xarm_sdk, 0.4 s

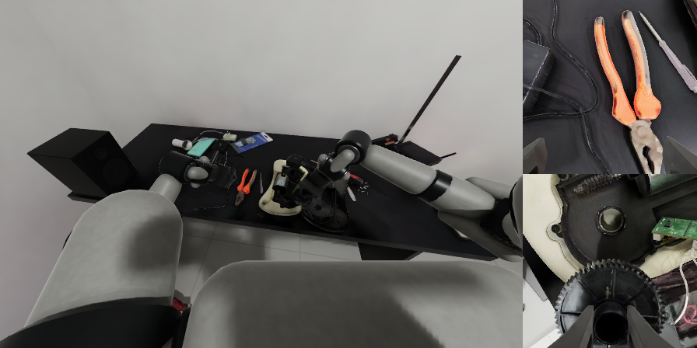R 438 -83 119, 19 27 -94, 80 -60 -1, 18. L 515 191 129, 60 -31 -74, -46 -89 0, 67. Base. Camera 64 59 591, 70 0 -71, 0 -100 0
right.set_servo_cartesian([437.8, -83.0, 118.9, -179.2, -19.6, 52.6])
right.set_gripper_position(174)
left.set_servo_cartesian([515.0, 190.5, 128.8, -179.9, -42.2, -27.5])
left.set_gripper_position(637)
base.move(0.0, 0.0, 0.0)

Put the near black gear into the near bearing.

right.set_servo_cartesian([438.0, -75.8, 119.4, -178.8, -19.6, 52.5])
right.set_gripper_position(116)
left.set_servo_cartesian([515.2, 190.4, 128.9, -179.8, -42.2, -27.5])
left.set_gripper_position(645)
